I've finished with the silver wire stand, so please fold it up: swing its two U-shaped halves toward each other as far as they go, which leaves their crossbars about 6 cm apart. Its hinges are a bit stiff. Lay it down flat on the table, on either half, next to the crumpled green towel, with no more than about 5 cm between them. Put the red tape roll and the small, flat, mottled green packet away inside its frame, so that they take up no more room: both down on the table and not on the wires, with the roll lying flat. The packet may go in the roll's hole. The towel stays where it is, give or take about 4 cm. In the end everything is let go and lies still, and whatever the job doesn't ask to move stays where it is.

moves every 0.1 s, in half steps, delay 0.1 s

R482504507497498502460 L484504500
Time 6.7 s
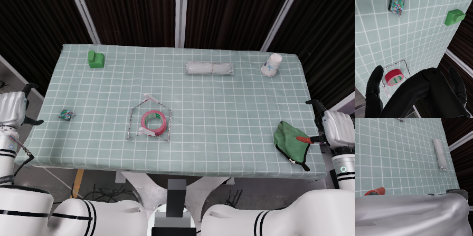C564 R603653326447568552517449584105e619586246 L386654340543575551491447584102e379587259

R466508515495498504460 L469510499
R430516530490494510464 L436522500
R400522541488492517480 L413530500
R382524548487488518494 L406530498
R384524546487490518500 L416528498
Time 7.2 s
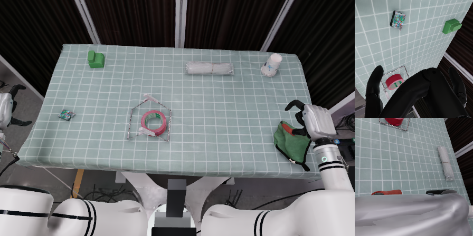C564 R585657334439567543516458589043e618588253 L370658341544574551491447584102e380590259

R384524546487490518500 L442522498
R384524546485490520500 L462516497
R384524546484490518500 L485510497
R382524545485488517500 L496506498
R381524543487488518500
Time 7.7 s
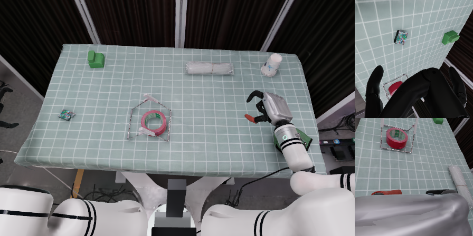C564 R560663345428563530514471595043e614595267 L361661341543574551491447584102e381596259

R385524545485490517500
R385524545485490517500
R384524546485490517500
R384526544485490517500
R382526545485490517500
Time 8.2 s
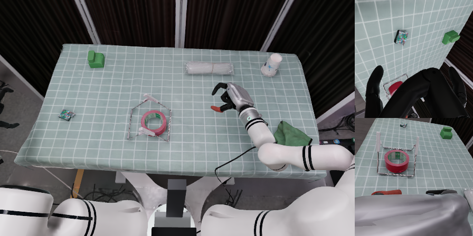C564 R529670358417554514508487599043e600603285 L362662341543574551491447584102e381596259

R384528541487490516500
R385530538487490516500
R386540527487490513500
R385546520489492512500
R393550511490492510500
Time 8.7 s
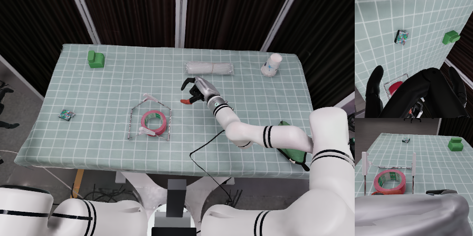C564 R504678366411545504503497600043e583610295 L362662341543574551491447584102e381596259

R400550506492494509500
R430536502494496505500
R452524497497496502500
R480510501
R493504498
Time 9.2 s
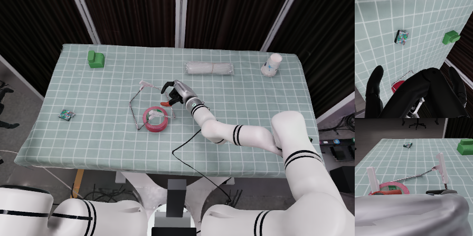C564 R486687368408540498499502600043e567617297 L362662341543575551491447584102e381596259

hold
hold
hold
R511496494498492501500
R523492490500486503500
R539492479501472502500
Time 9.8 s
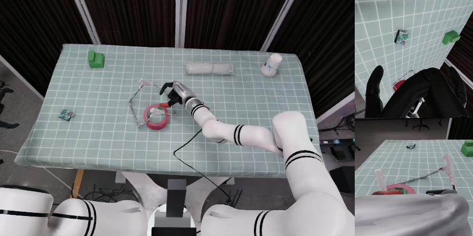C564 R486686367408539494495503600043e569617297 L362662341543575551491447584102e381596259

R545494467502460503500
R537508466504460499500
R523520461506458495500
R511524463507462492500e475468530
R502516473507470492500e475480523
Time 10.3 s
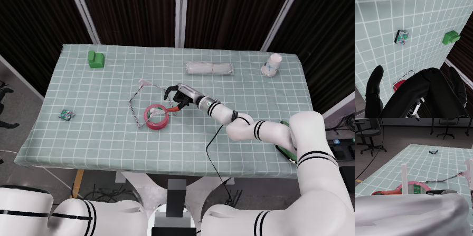C564 R492686360411532469468502595043e576615296 L362662341543575551491447584102e381596259

R500508490506486495500
hold
hold
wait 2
R495502497
R489504493
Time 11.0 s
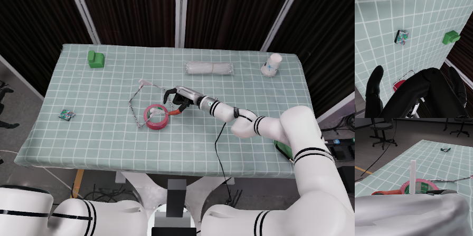C564 R492687357415536462459500591043e573613298 L362662341543575551491447584102e381596259

R487504493
R487506493
R488506494
R488506494
R489506496500502500500
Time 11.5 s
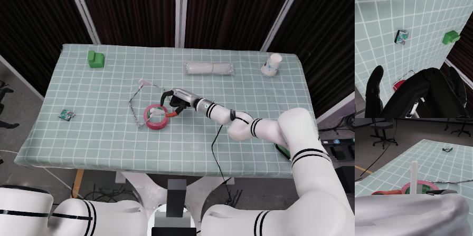C564 R488689355415536462459500591043e572615298 L362662341543575551491447584102e381596259

R489506496
R487504493
R487504493
R487504493
R488506494
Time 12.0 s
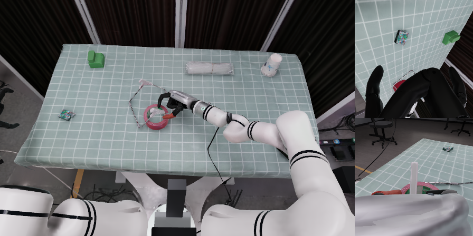C564 R485690354415537462459499591043e571616297 L362662341543575551491447584102e381596259

R492504496
hold
hold
hold
R501500502499502498460
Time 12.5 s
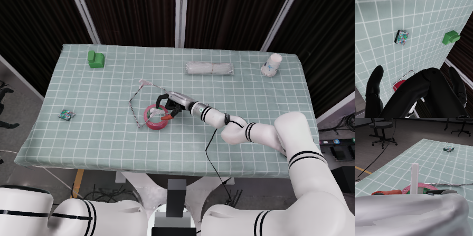C564 R484690353415536462459500591043e570617296 L362662341543575551491447584102e381596259

R501500502500500497460
R501498502500500500491
R501500502500500500493
R500498500500500500493
R500500500502500499493
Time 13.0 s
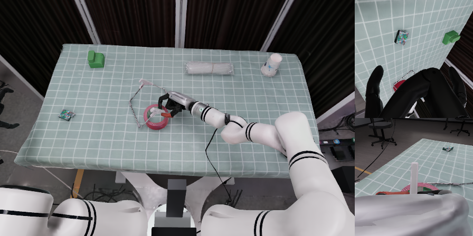C564 R484691354415537462459500591012e571617296 L362662341543575551491447584102e381596259

hold
hold
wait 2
R500484500
R502470499
R511436501506498495493
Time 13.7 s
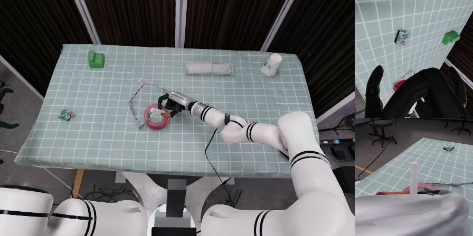C564 R484689353415538462459500591012e573616296 L362662341543575551491447584102e381596259

R520412502510498490493
R530400502513500490493
R525434496503500495493
R535436495508500488493e525394531
R555436492524494473493
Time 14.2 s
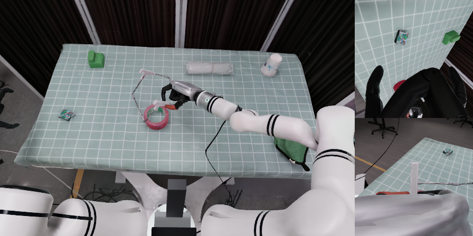C564 R491671352422552464456496590012e587602296 L362662341543575551491447584102e381596259

R573434496531494468493
R583462492531492465493
R584478490531492465493
R586488486531492465493
R584490484531492465493
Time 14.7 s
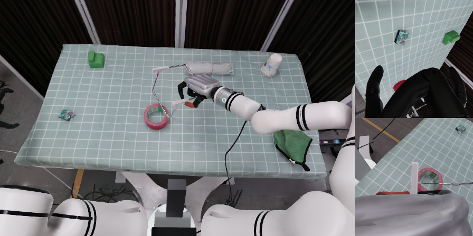C564 R509662349443579476447487584012e593580297 L362662341543575551491447584102e381596259

R586492486533494464493
R586494486534494465493
R584494484532492467493
R586496483531492465493
R586500480531492465493
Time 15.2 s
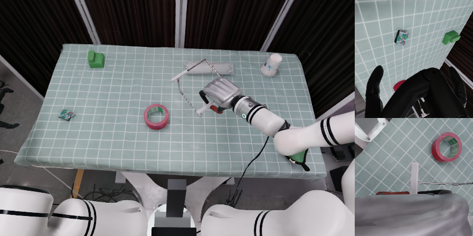C564 R531661345473596500436482575012e598573292 L362662341543575551491447584102e381596259

R585506478532492467493
R586518473532494467493
R584530467532494467493
R581540461529492466493
R583544460529492466493
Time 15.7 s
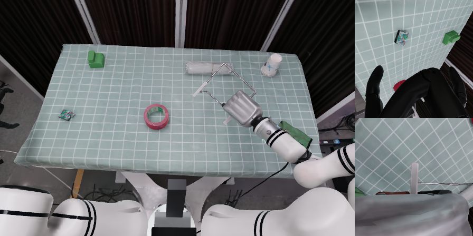C564 R553665339505596528425485564012e606580283 L362662341543575551491447584102e381596259

R583546460529492466493
R583548460531492468493
R579548461531492468493
R576548460529492466493
R563554463526492472493
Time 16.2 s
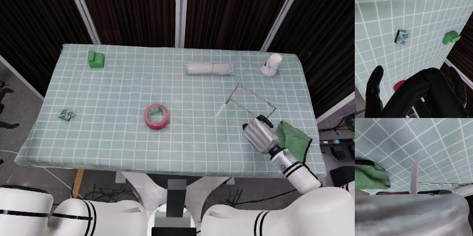C564 R575677329530579554417493555012e611598271 L362662341543575551491447584102e381596259

R552558469524494476493
R533560474518496484493
R518560478511496488493
R507544487508496491493
R501528492506498495493
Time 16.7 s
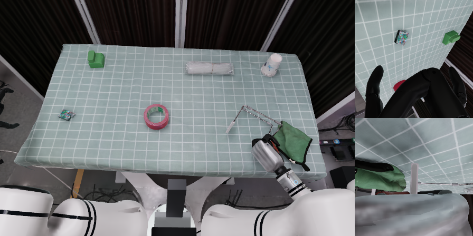C564 R587691323540563567414500551012e607616260 L362662341543575551491447584102e381596259

R498510497
R496502498
R496498501
hold
hold
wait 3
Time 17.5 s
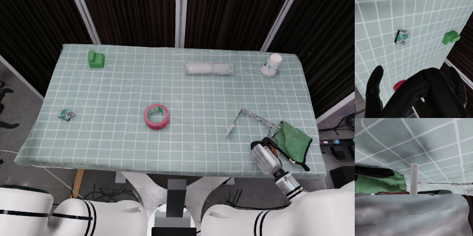C564 R587694322540561568414500551012e604621257 L362662341543575551491447584102e381596259

hold
R500506500
R499512498
R499516498
R499516498
R499512498
R499512498
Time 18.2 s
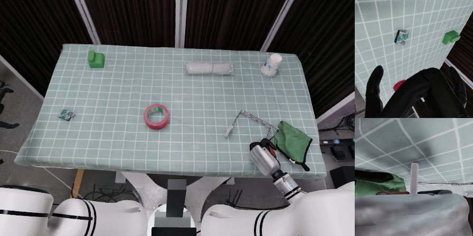C564 R586697322540561568414500551012e602624256 L362662341543575551491447584102e381596259

R500516500
R500518497
R500500500500500500493
R500500500500500500493
hold
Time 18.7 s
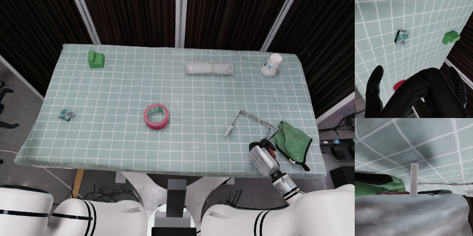C564 R586698323540560569414499551012e600626255 L362662341543575551491447584102e381596259

hold
hold
hold
R502502499500500500527
R502502499500500500527
R500502500500500500517
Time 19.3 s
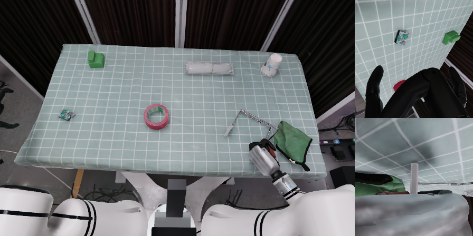C564 R587698323540560570414499551019e600627255 L362662341543575551491447584102e381596259

R500500500500500500506
hold
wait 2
R495494491
R490486485498502501500
R480474475496506511500
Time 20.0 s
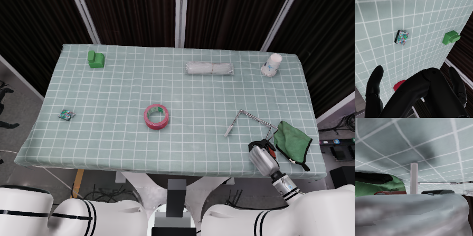C564 R586697322540559570414499551026e600626255 L362662341543575551491447584102e381596259

R474466470495508519500
R475468479492514529500
R478474489490520536500
R480476498490524542500
R480478498491526543500
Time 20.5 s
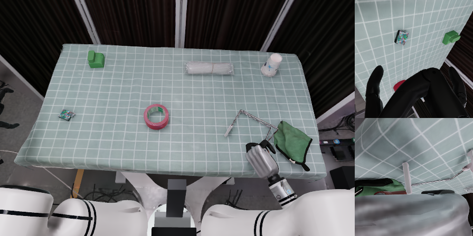C564 R579690317532572561423483561026e605620254 L362662341543575551491447584102e381596259

R482480499491526543500
R480480501489526544500
R484478505489526544500
R482480507489524544500
R485482510491524543500
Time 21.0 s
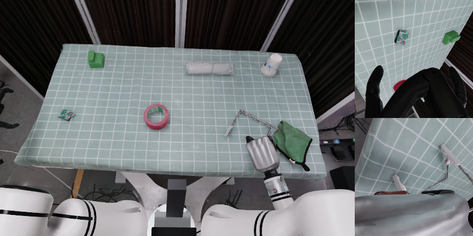C564 R574685317512587548450463579026e607618253 L362662341543575551491447584102e381596259

R487482513489526544500
R490480516488526543500
R491480517489524544500
R489480519489524544500
R489480519490524542500
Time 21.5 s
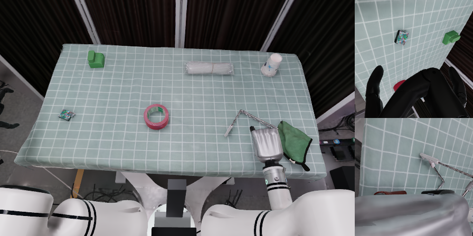C564 R570680321483591539490459591026e609616253 L362662341543575551491447584102e381596259

R488480517491522540500
R490482516491520537500
R494488512493514526500
R495492509497508515500
R498496504498504507500
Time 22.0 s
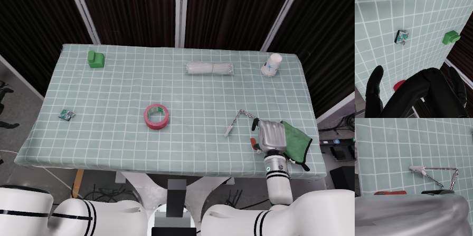C564 R568676325464586537515466593026e610614253 L362662341543575551491447584102e381596259

hold
hold
hold
hold
R507502515500498500470
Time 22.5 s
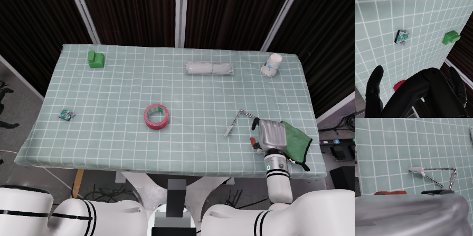C564 R568676325464585537516466593026e610614253 L362662341543575551491447584102e381596259

R514504530501498502470
R527510547502498499493
R532516556
R535520557
R534524555
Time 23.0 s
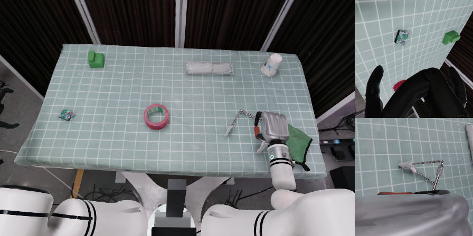C564 R573678335462585537515466593000e611611258 L362662341543575551491447584102e381596259

R534534552
R530536548
R517524528
R511524520
R508528519
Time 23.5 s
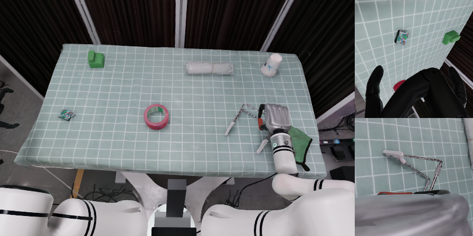C564 R580685345463585537515466593000e609611264 L362662341543575551491447584102e381596259

R507528518
R504522515
R503514510
R501512507
R499512508
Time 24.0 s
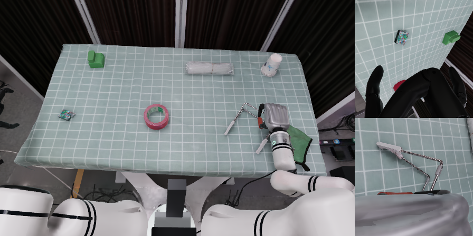C564 R582691349463585537515466593000e607614266 L362662341543575551491447584102e381596259

R501512507
R501512507
R501512507
R499512506
R498506504
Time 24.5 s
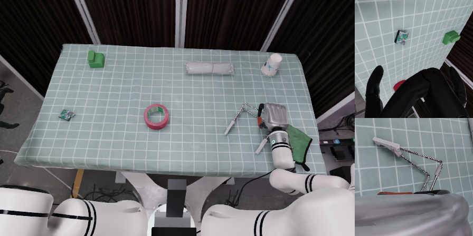C564 R584694351463585537515466593000e605616266 L362662341543575551491447584102e381596259

R496502501
R496500501
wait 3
R498506501
R498512501
R500516500
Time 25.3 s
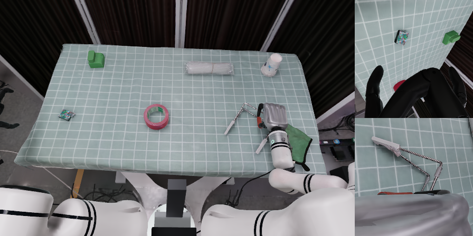C564 R583695351463585537515466593000e604617267 L362662341543575551491447584102e381596259

R500516500
R501516502
R501516502
R500516500
R498516501
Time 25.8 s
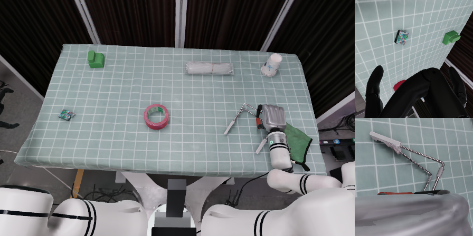C564 R584699352463585537515466593000e602619267 L362662341543575551491447584102e381596259

R498516501
R500516500
R500518500
R500518497
R500500500500500500500
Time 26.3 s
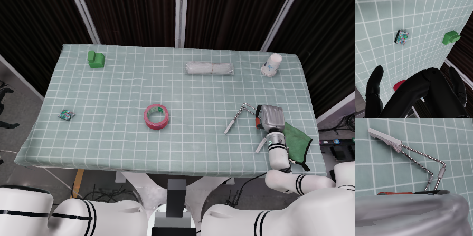C564 R584700353463584539515464592000e600622267 L362662341543575551491447584102e381596259

R500500500
hold
R506500501
R503500500
R503500500
R499486496502500499540 L504502502497496500475
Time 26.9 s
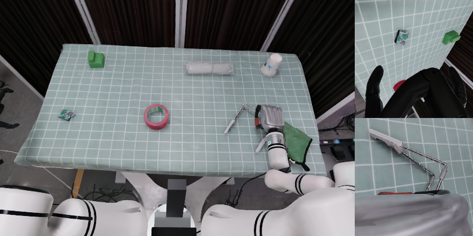C564 R583701353463584538514464592000e600621267 L362662341543575551491447584102e381595259

R494474492500498497540 L509506505495490497475
R480452485500492497530 L520514512491482492492
R471436482499490496512 L529520518488474492500
R450444486498480491507 L536522520486472488500
R434460491498474488505 L538520519484472487500
